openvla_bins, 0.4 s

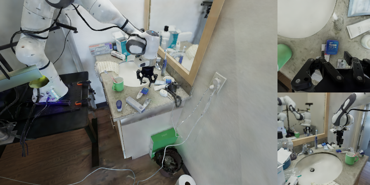R 48 -58 905, -7 72 69, 94 27 -19, 58. Camera 658, 1 -72 -69

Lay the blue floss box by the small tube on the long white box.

128 128 128 128 128 128 169
